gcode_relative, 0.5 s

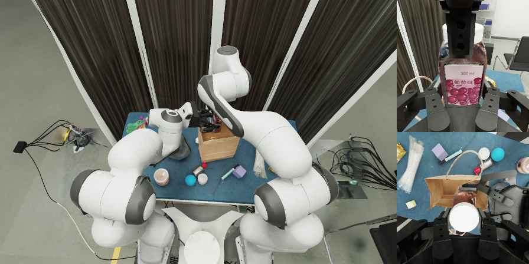R 489 -24 438, 0 -1 -100, -27 96 0, 38. L 486 -18 362, 26 -90 -34, -96 -28 0, 52. Camera -133 36 1229, 53 3 -85, 7 -100 1

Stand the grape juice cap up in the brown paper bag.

T1 G91 G1 X0.1 Y-0.5 Z-0.3 A0.0 B0.0 C0.0 S0.0
T2 G91 G1 X-6.6 Y24.0 Z9.6 A0.2 B0.1 C0.1 S80.4
